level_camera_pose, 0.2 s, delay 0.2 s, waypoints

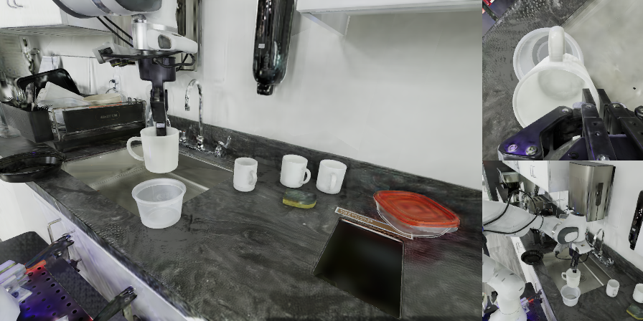R -177 157 543, 1 100 -3, -24 3 97, 7. Camera 499, 3 37 93, 100 -7 0
R456539386501600497476503597007

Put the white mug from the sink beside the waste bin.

R473544368500600497491503600000
